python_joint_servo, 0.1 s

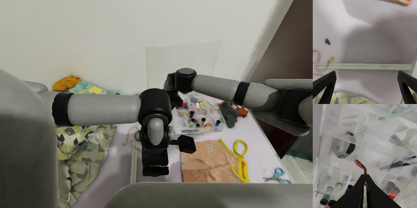R joints -49 17 -63 -86 -32 31 -79, 525 4 91, -1 1 -100, 91 41 0, 3. L joints -52 45 -79 -140 45 87 -1, 273 63 142, 0 0 -100, -100 -7 0, 84. Torso joints 587. Base. Camera 65 61 607, 70 0 -72, 1 -100 1
right.servo_j([-0.850, 0.299, -1.104, -1.494, -0.560, 0.547, -1.383])
right.gripper.move(0.003)
left.servo_j([-0.908, 0.780, -1.381, -2.444, 0.792, 1.520, -0.019])
left.gripper.move(0.084)
torso.move(0.587)
base.move(0.000, 0.000, 0.000)

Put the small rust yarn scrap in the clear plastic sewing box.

right.servo_j([-0.850, 0.297, -1.102, -1.490, -0.564, 0.547, -1.383])
right.gripper.move(0.000)
